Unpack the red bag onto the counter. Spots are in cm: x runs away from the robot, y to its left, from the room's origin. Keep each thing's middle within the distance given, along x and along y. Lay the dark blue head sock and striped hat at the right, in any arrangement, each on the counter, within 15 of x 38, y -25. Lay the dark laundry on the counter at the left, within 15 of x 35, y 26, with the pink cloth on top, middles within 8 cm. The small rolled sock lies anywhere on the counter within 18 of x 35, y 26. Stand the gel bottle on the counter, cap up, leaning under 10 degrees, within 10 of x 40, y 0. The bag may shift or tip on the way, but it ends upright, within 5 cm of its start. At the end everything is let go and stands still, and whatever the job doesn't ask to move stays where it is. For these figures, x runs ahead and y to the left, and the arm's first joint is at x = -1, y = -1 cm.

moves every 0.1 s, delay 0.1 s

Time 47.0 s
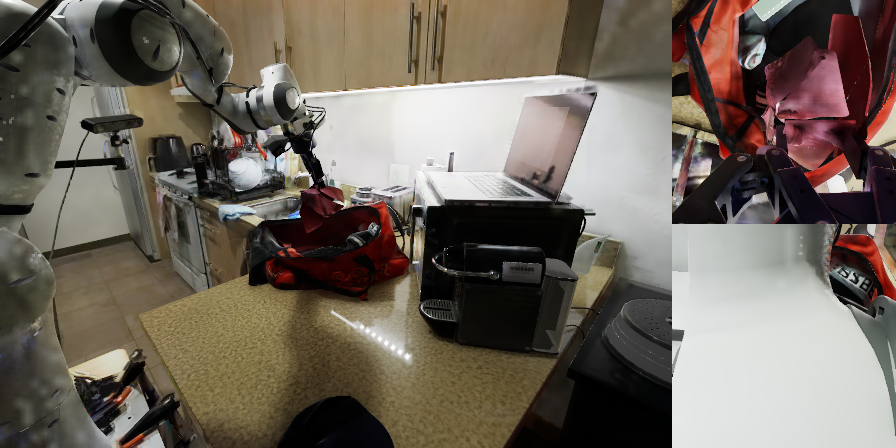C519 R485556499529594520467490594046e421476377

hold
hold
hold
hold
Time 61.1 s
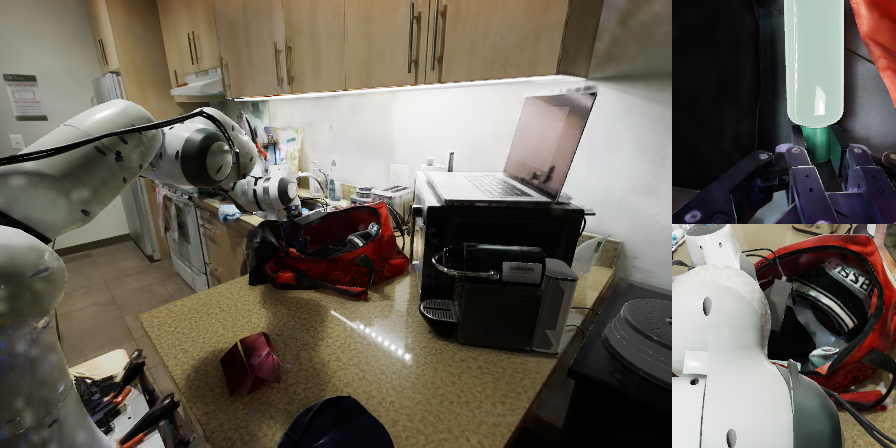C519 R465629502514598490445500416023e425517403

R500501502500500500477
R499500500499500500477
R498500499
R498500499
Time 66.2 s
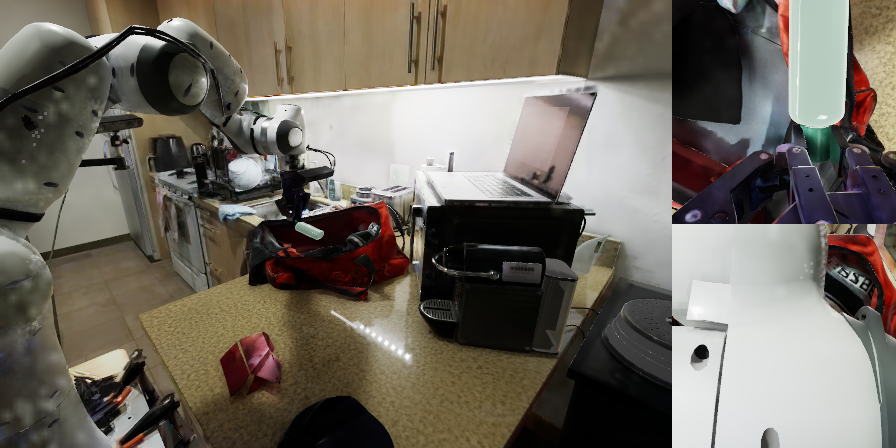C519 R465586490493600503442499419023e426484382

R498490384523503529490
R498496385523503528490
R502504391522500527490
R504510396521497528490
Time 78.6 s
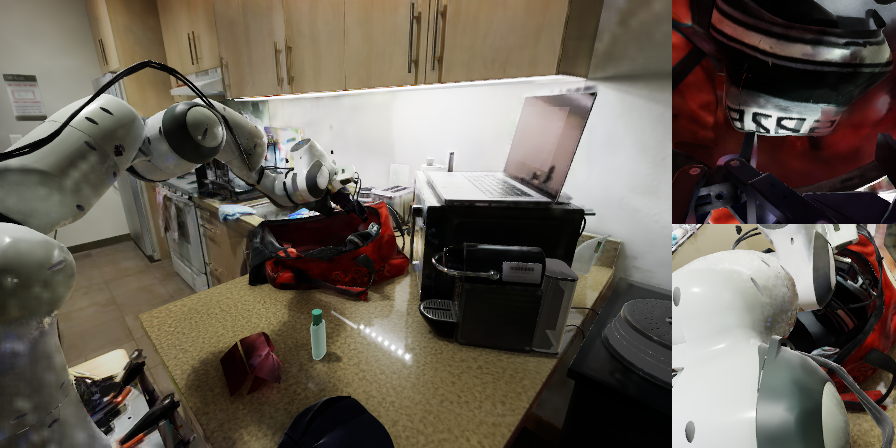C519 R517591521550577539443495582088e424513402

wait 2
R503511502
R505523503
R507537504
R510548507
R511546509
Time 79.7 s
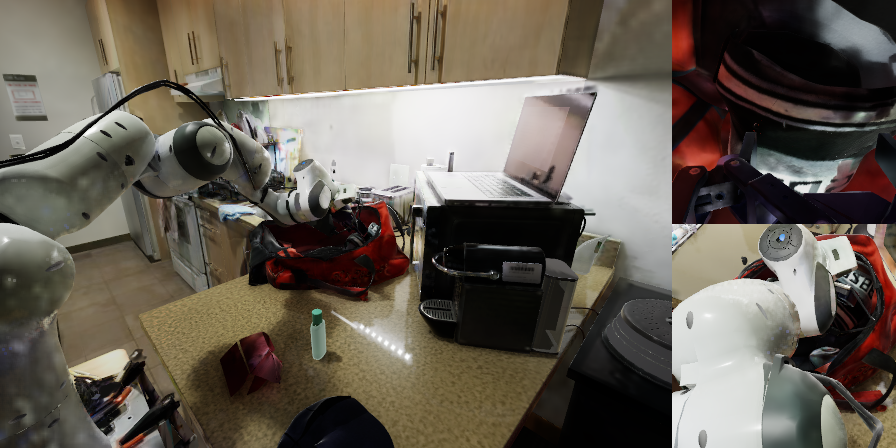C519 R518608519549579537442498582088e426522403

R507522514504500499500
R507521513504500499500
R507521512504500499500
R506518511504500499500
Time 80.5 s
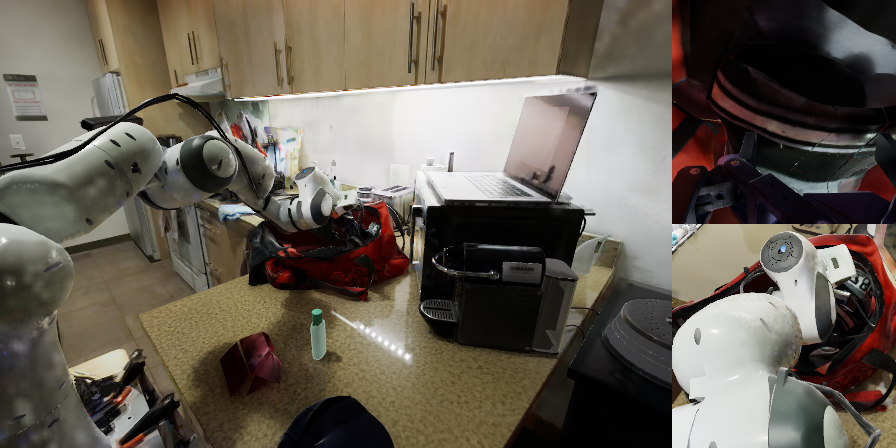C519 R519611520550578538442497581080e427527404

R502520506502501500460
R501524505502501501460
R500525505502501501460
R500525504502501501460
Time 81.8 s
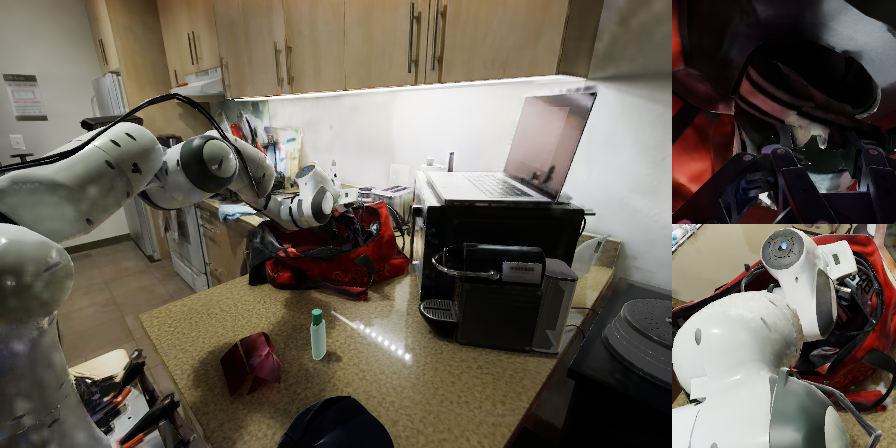C519 R520610521550577539442497581040e427527404

R490483502
R480476494
R472470486
R465467477
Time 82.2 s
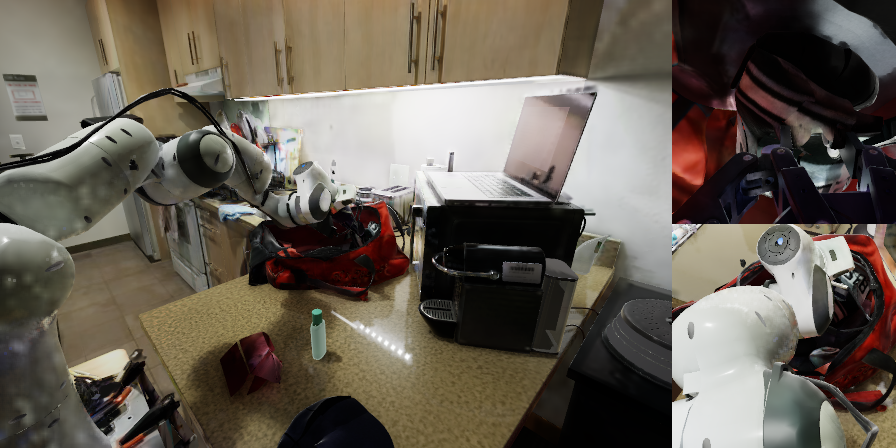C519 R517606522550577540442495581040e425523404

R460466469
R460462464498502503490
R462457461496502505490e474428474
R466446461494502509490e486428465
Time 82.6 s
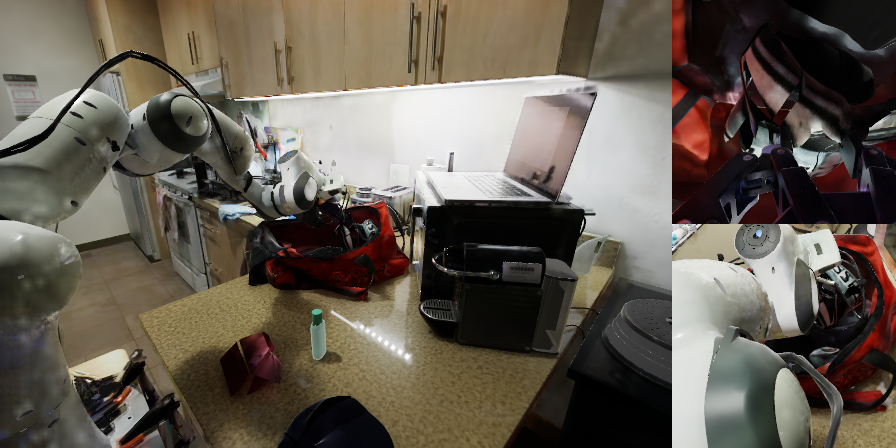C519 R507597517549578540441496581040e417507402

R471437460491501513490
R473429461490501515490
R474424464489499516490
R479429468490499514490
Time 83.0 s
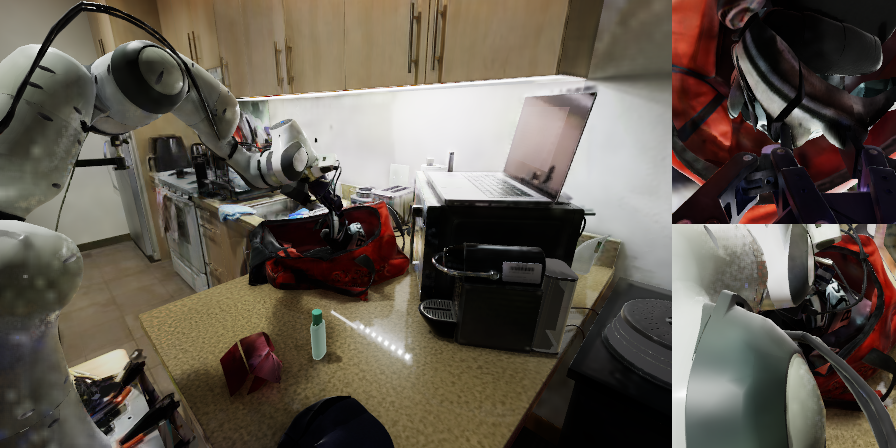C519 R497580507539586532443496582040e414489392

R482438472491499513490
R489455480494500509490
R495469489496500507490
R501484497498501504490
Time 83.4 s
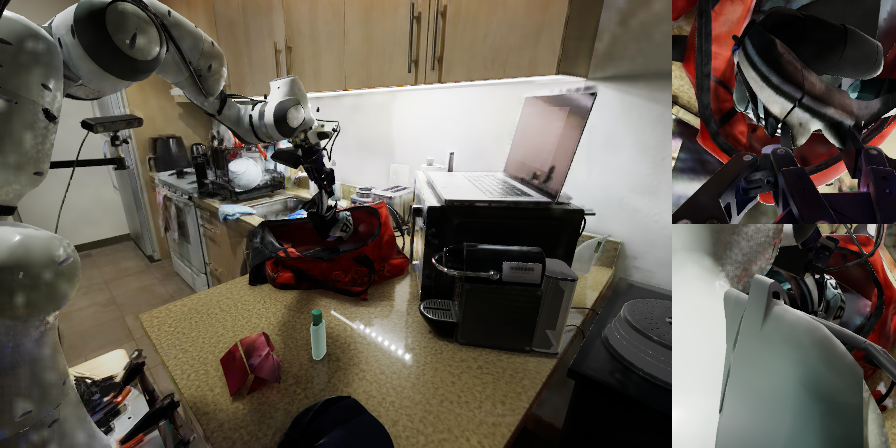C519 R490562498527593524442497581040e413478382

R505493503
R508496506
R508496507
R509495508
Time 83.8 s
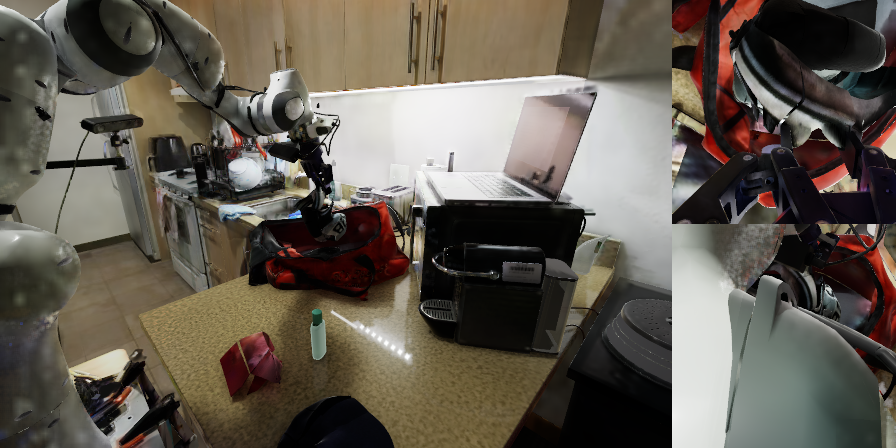C519 R489560496525594522442497581040e413476380

R510495508
R510495508
R509496508
R506498508
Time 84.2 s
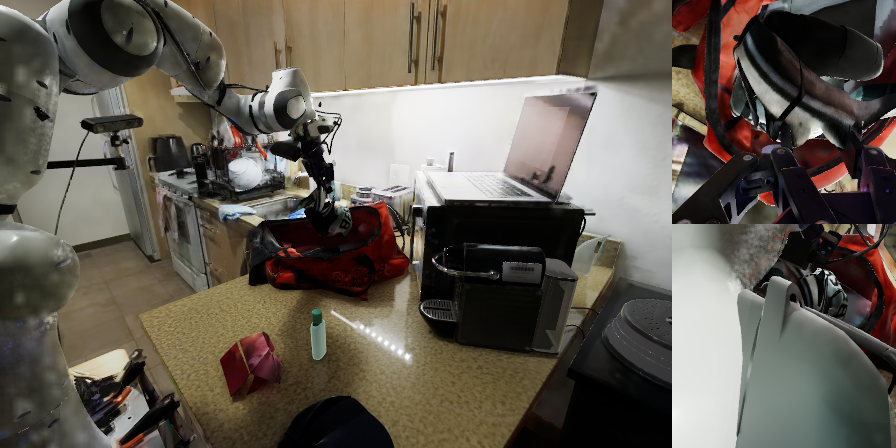C519 R490559496524594522442496582040e414476380

R503500507
R501501505
R500501502
hold
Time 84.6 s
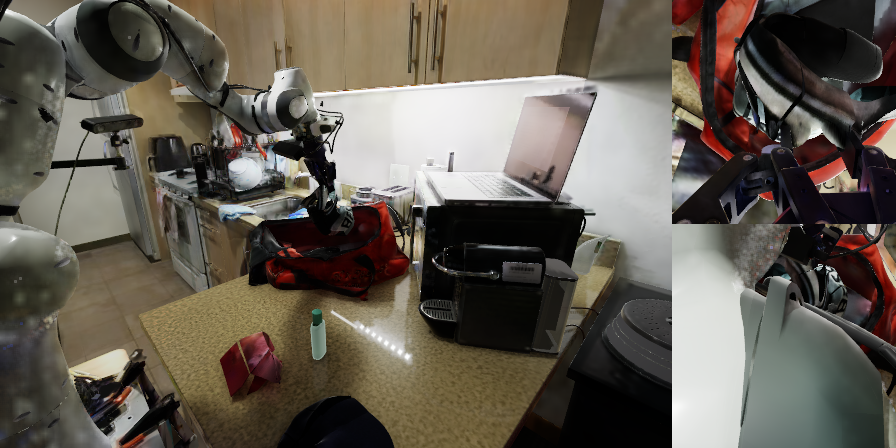C519 R491559498525594522442496582040e415478382

R499499498
R499498498
R499498498
R499498498
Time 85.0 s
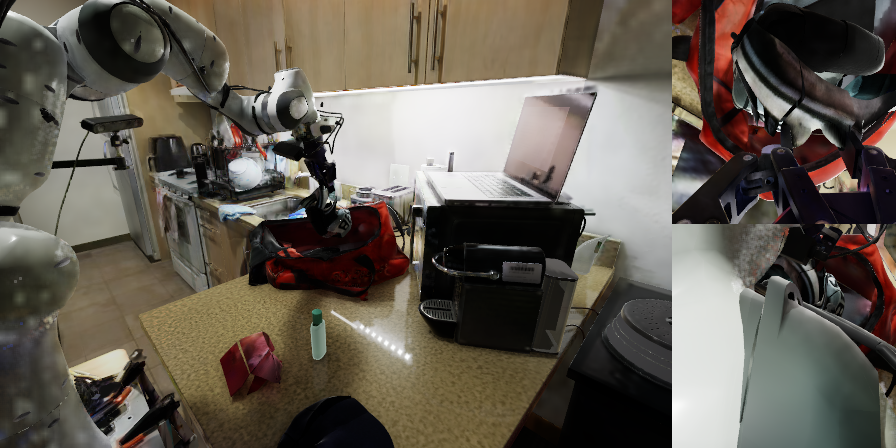C519 R491559498525594522442496582040e415478382

R499498497
R499498497
R499498497
R499498497
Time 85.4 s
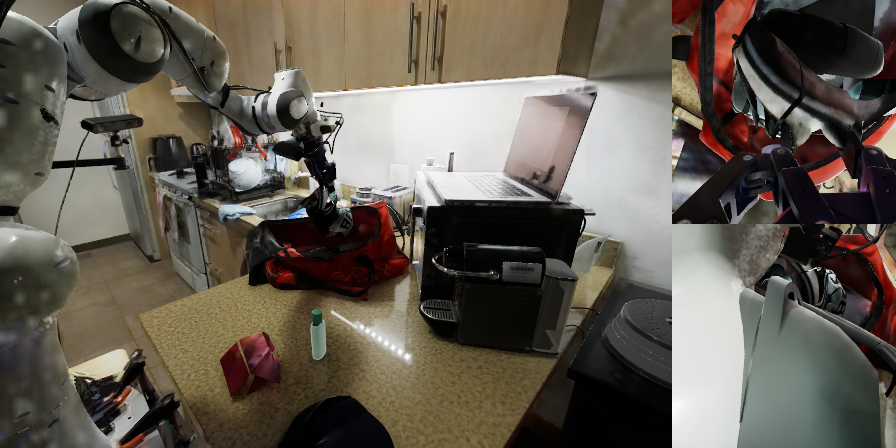C519 R491559498525594522442496582040e415478382

R499498497
R499498497
R499499497
R499499497
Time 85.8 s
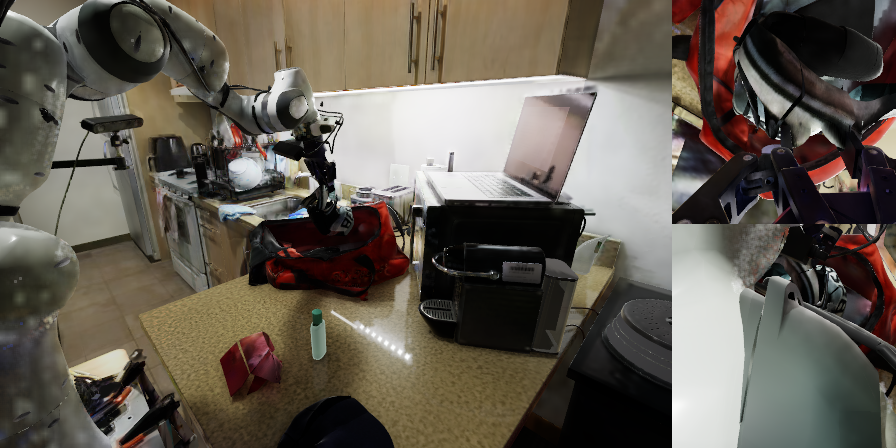C519 R491559498525594522442496582040e415478382

R499501497
R499501497
R500501484499500501490
R501500470498500502490
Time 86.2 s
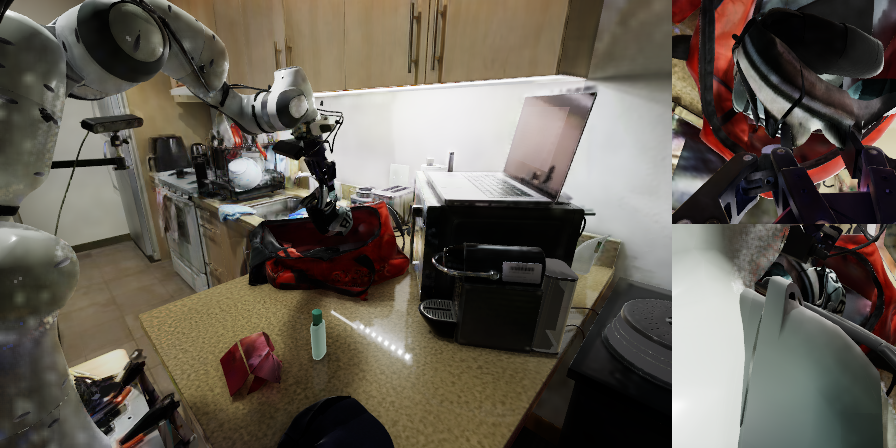C519 R491559498525594522443496582040e415477381

R502498447497501504490
R503495429496500506490
R502493413494499507490
R501492404494499508490
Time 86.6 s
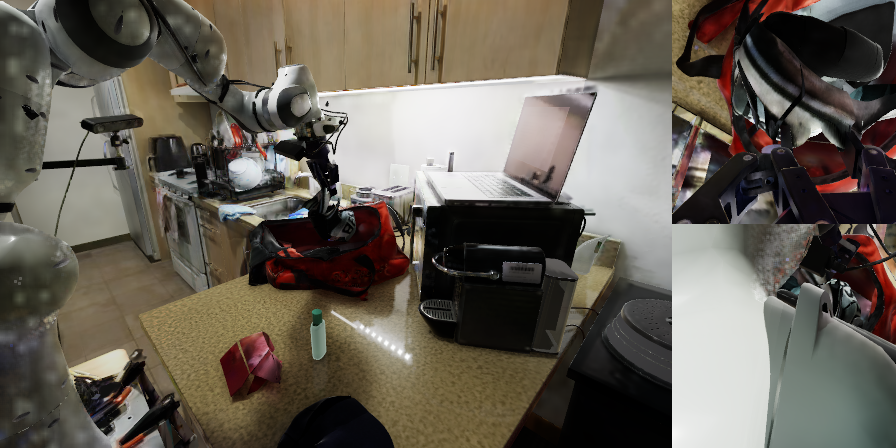C519 R494559485522596518445497584040e414473375

R500492401494499508490
R499493401494499508490
R503496403494499508490
R507498404494498507490
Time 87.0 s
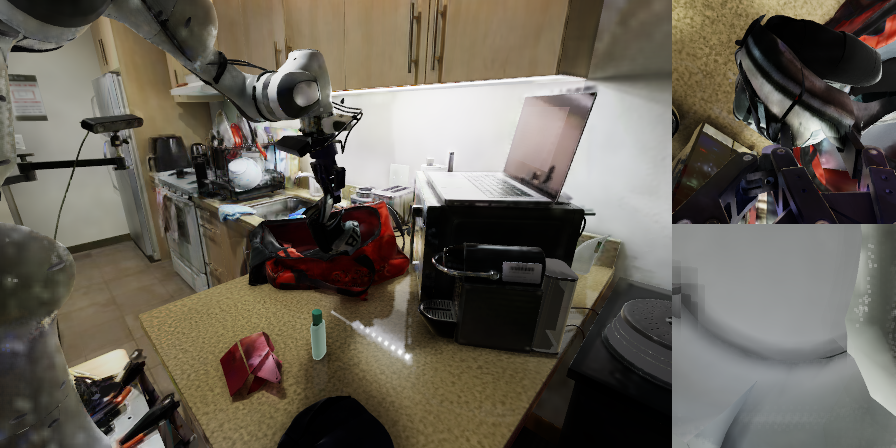C519 R496557456513599511448497585040e413464359

R514501406495498505490
R520503408495498504490
R526505410496497502490
R530507412497497501490
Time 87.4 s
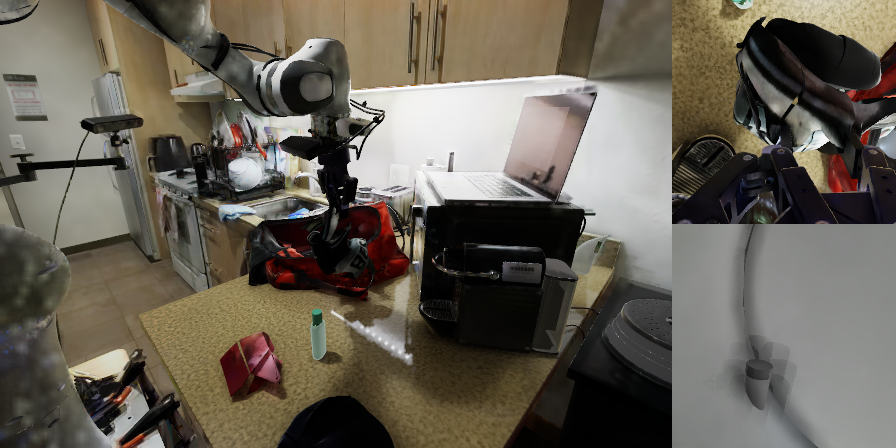C519 R501558427505600506449497586040e412459346

R535509414497497500490
R538510416497497500490
R540511418497497499490
R543511419497497499490
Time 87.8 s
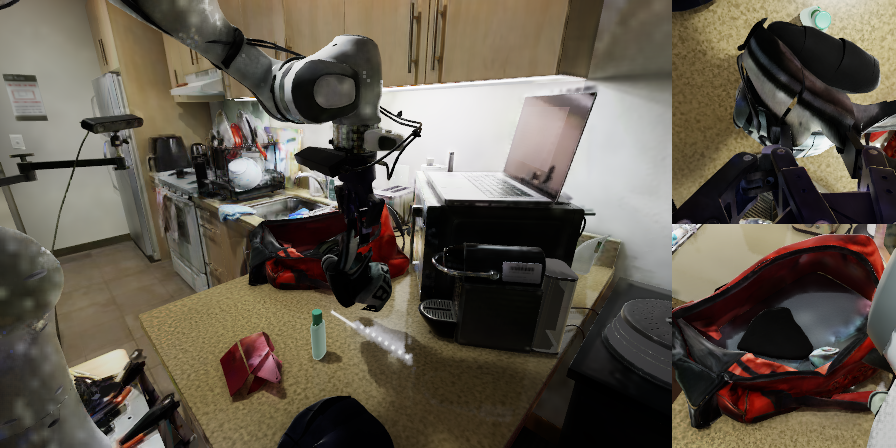C519 R510563401501600504450497586040e413458338

R543515422497497499490
R545520424497497499490
R541533436497497499490
R539545449497497499490
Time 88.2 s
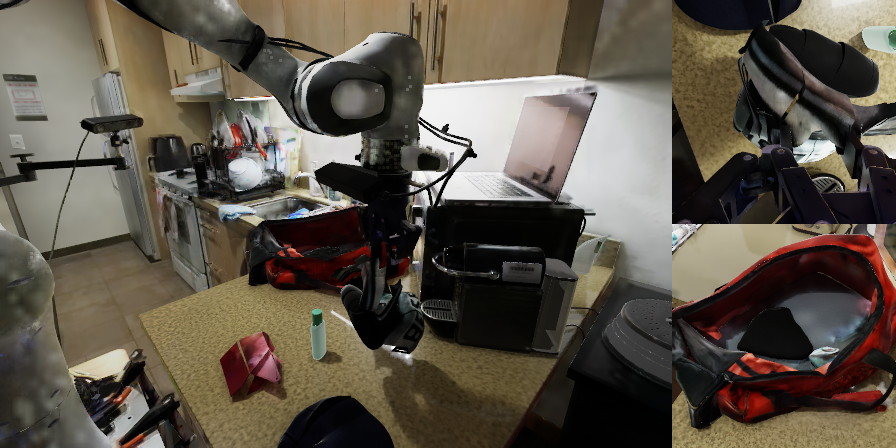C519 R520567375498600503449497586040e415459336

R531560469496498498490
R524570483496498497490
R517572491496498497490e536519537
R512569493496497497490e533520532
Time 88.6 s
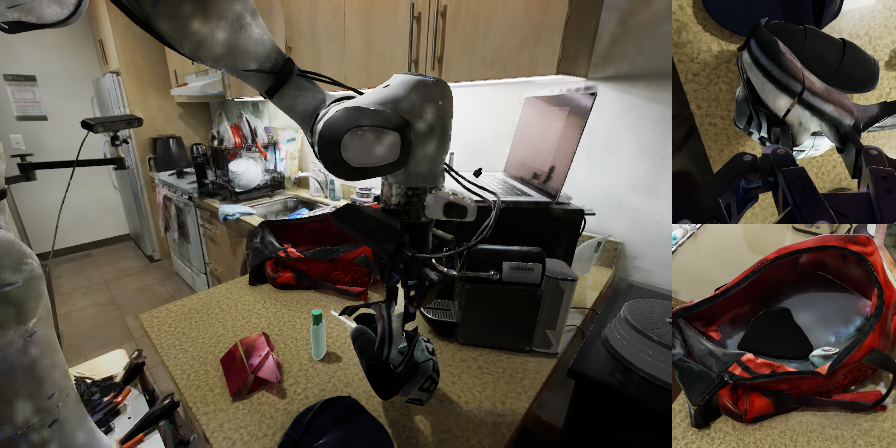C519 R524582364497600503449496586040e422461342

R507558491497497497490
R504548488498498497490
R500539486499498497490
R497536485500498497490
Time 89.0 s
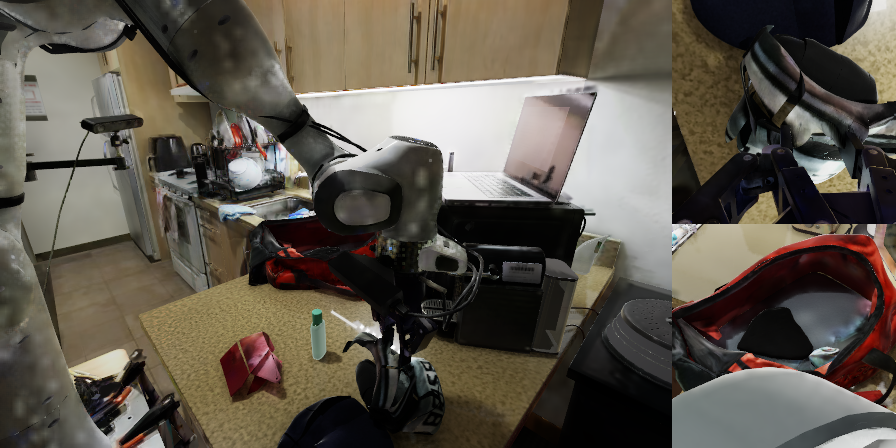C519 R522600362497600500449498586040e428465348

R497532485500497497490
R497531485499497497490
R499527486498497498540
R500525487497497498540
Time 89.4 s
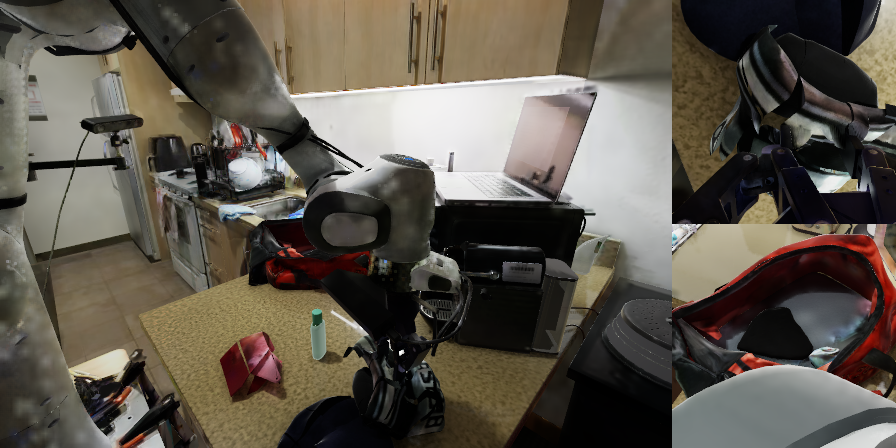C519 R520604360498600503449497586040e429466348

R502522489496498498540
R501522490496498499540
R502520493496497499528
R507516496497497498515
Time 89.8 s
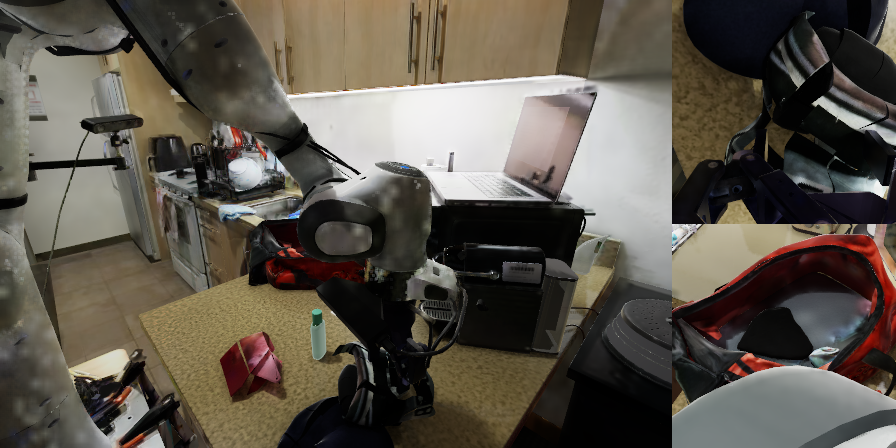C519 R518607358498600502449497586080e430466348

R510510498498498498500
R509506499
R508504499
R508503498
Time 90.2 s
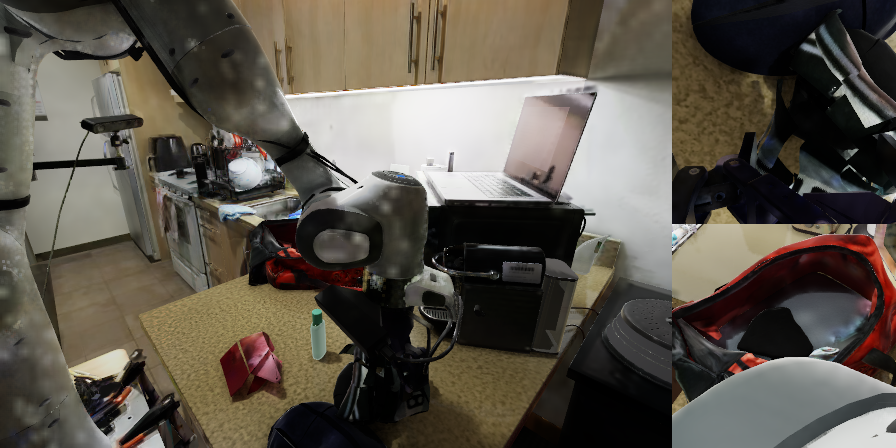C519 R518609357499600501447499585088e431467350

R508503499
R507502499
R506500500
R504498501
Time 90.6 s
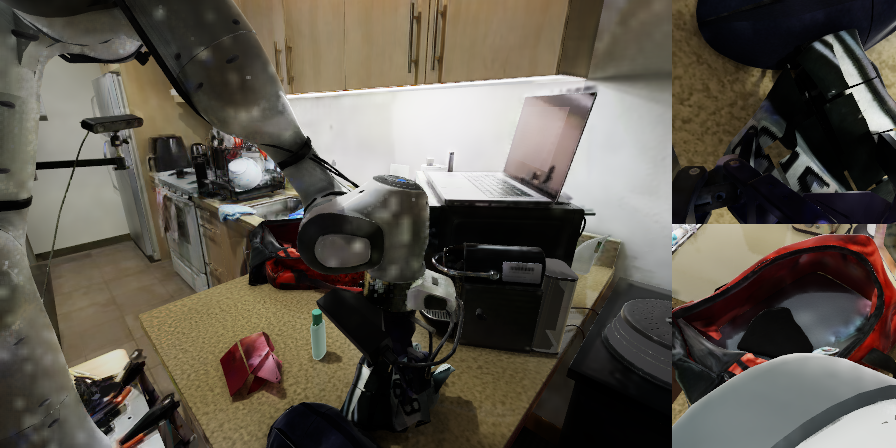C519 R520611357500600500447500585088e432468351

R502495502
R500494502
R498495502
R497495502
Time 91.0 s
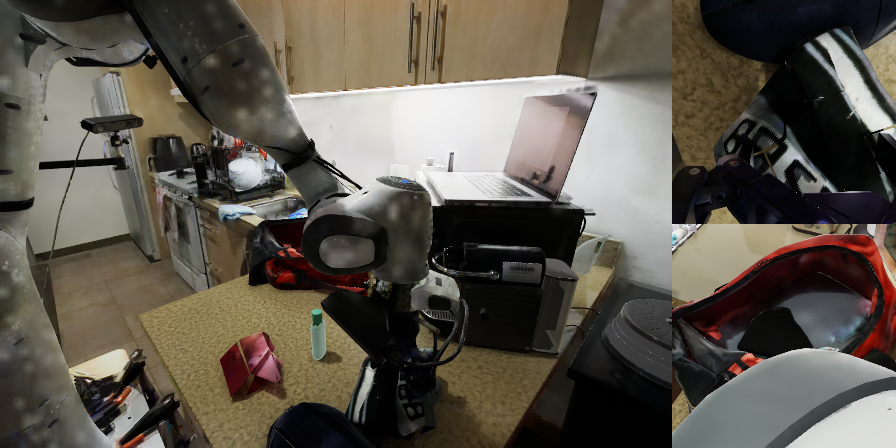C519 R521611357500600499447501585088e433469352

R496496501
R496496501
R496496501
R496496501
R496496501
R497496501
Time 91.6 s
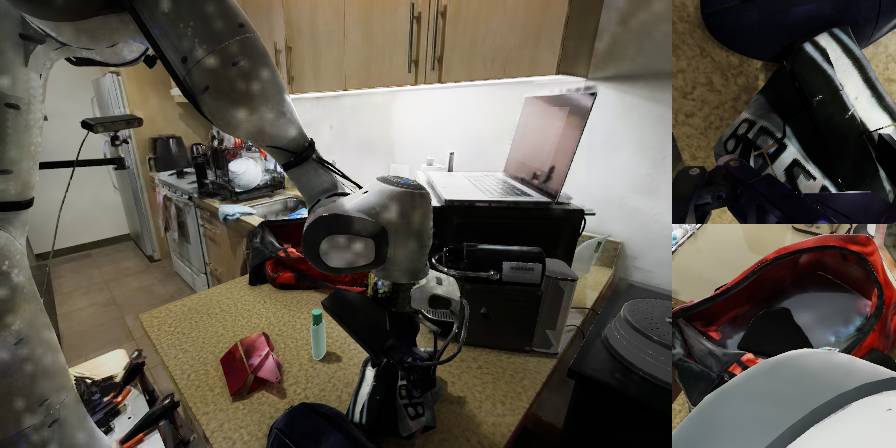C519 R521611357500600499447501585088e433469351

R497497500
R497499500
R498500499
R498501498
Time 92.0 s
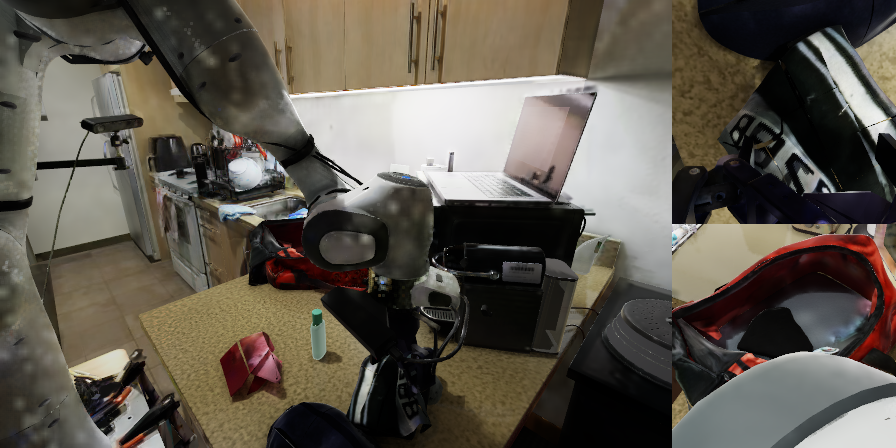C519 R521610357500600500447500585088e432468351

R498502498
R498501499
R499501499
hold
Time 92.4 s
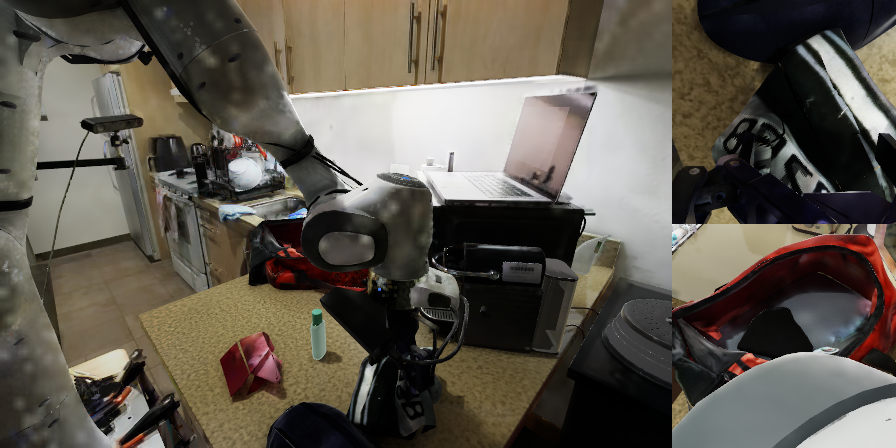C519 R520610357499600500447499585088e432468351

hold
hold
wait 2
R499487503500501499500
R498473507500503499500
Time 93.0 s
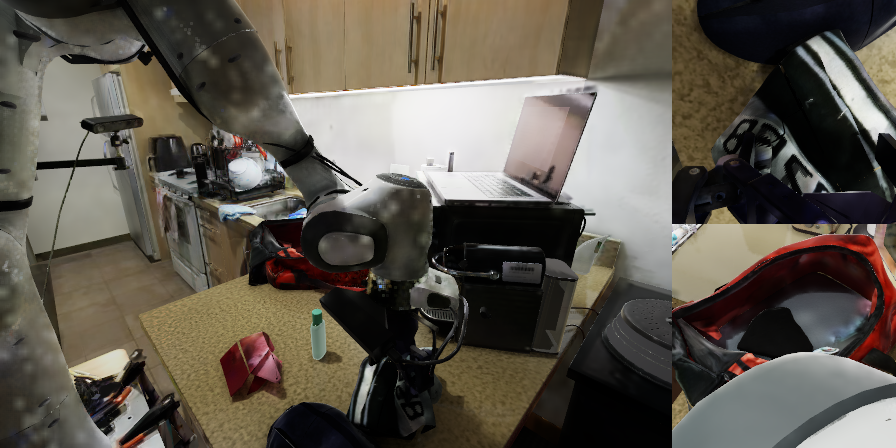C519 R520610357499600500447499585088e432467350

R496453516500506500500
R492436525499509501500
R489439540500519502500
R489447551500527502500
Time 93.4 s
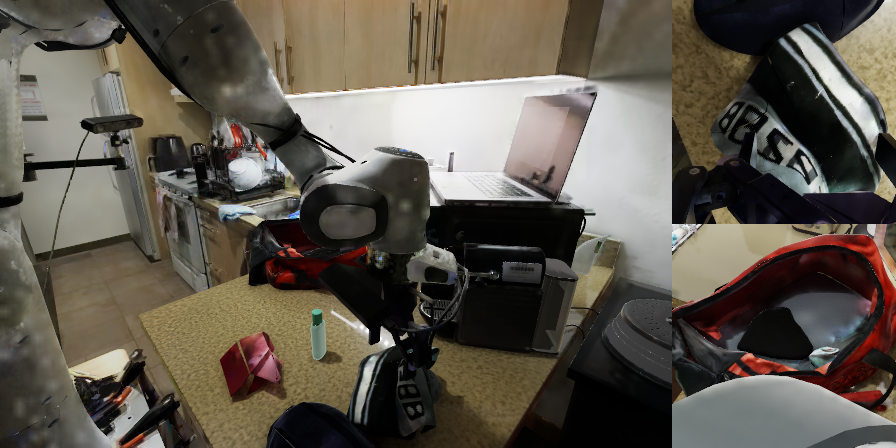C519 R520599362500600501452499588088e426464346

R490465563500534502500
R492480570498538503500
R494491575496540503500
R496495580496541503500
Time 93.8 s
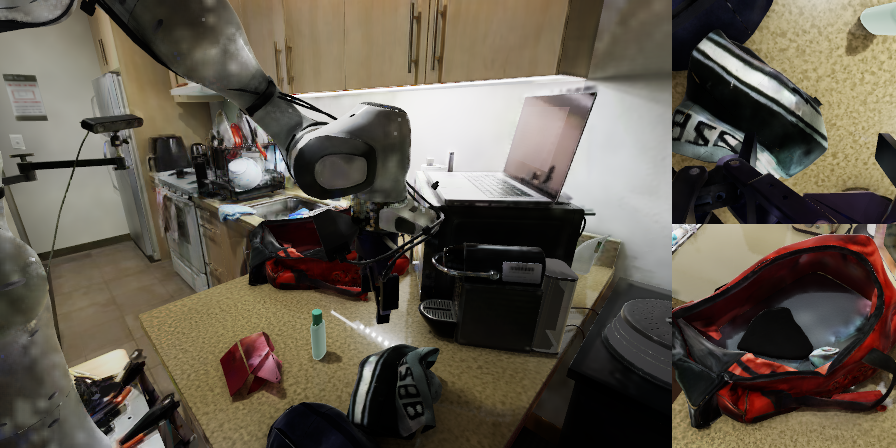C519 R514587381498600506484494599088e419460343

R498498583496542503500
R500501585497543504500
R502503586497543504500
R503505587496543504500
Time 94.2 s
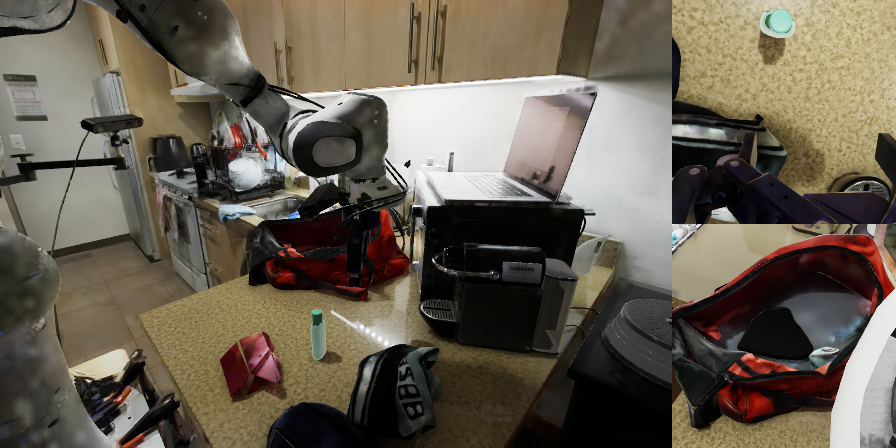C519 R509583404497600508526493596088e418462349

R503506588496543504500
R502506589496543504500
R502507589496543503500
R502508589496542503500
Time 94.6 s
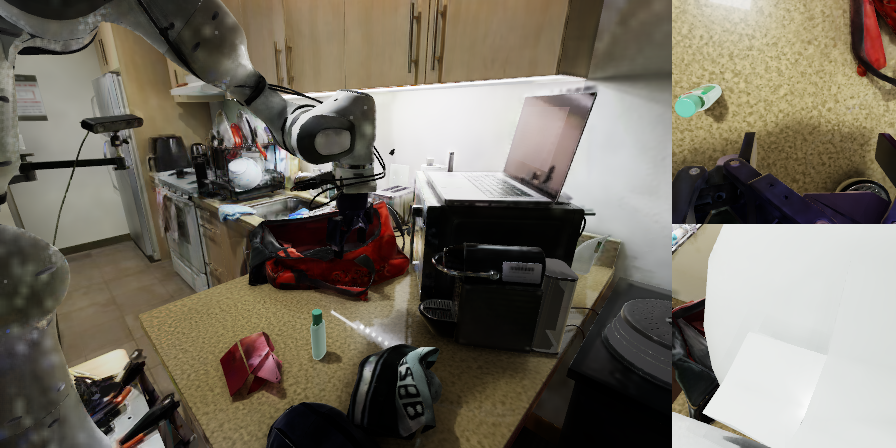C519 R505580428496599510565495576088e418465360

R503511587497542503500e511537558
R504513585497542503500e512541557
R506518583497534503500
R506521582496525502500
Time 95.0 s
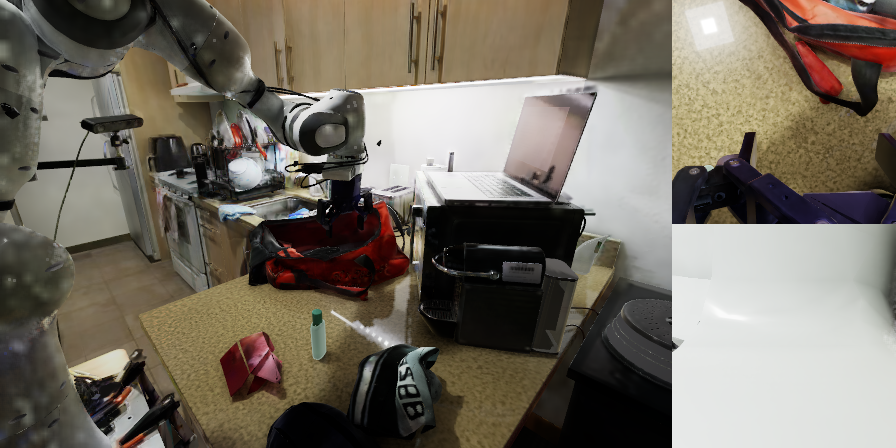C519 R503579452497599512590497543088e419472371

R508526582496518501500
R509531583496515501500
R510538582497515501500
R511544581497515501500
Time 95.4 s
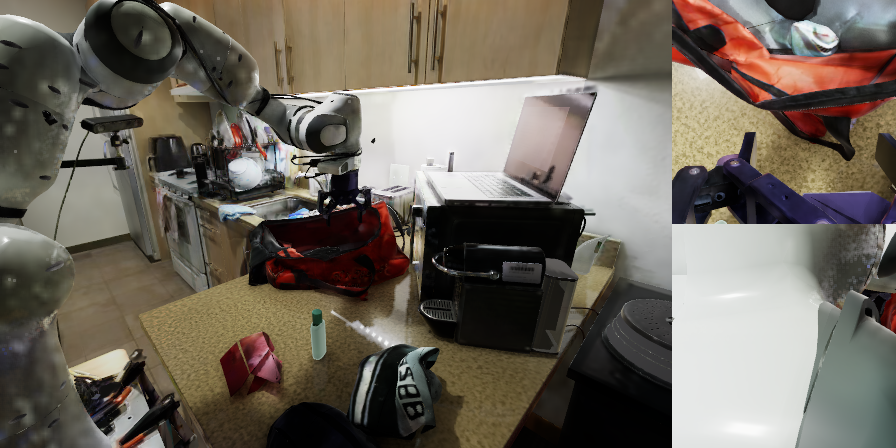C519 R503580472498599513597499525088e422483383

R510555566497511501500
R509564551497507501500
R507562533497504501500
R505554520497503501500
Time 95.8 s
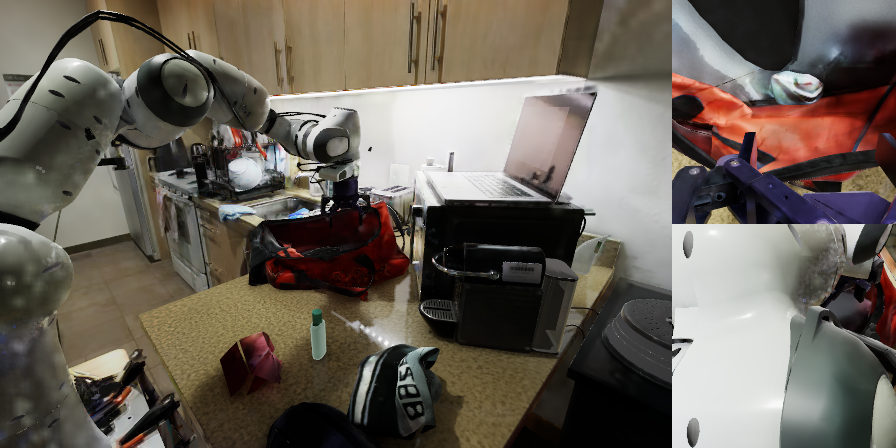C519 R505590489499599512599499515088e426498393

R502538514498502501500
R500525512
R498517511
R497516510
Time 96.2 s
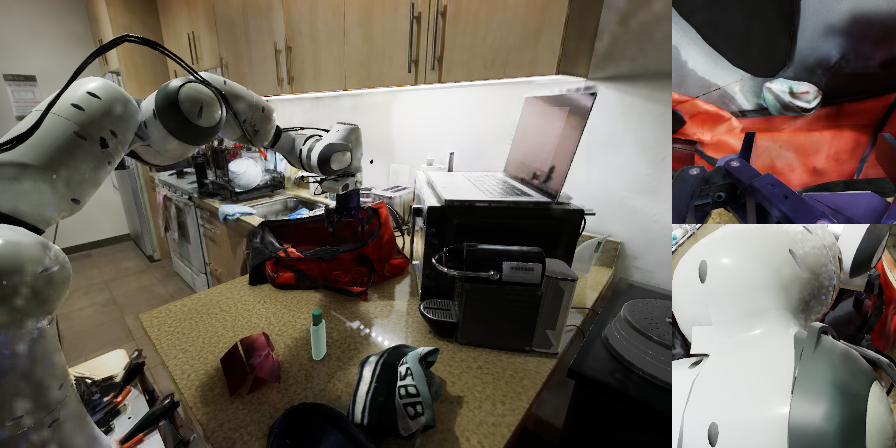C519 R506598490499599511599499515088e429505396

R497517509
R496519508
R497518508
R499514507
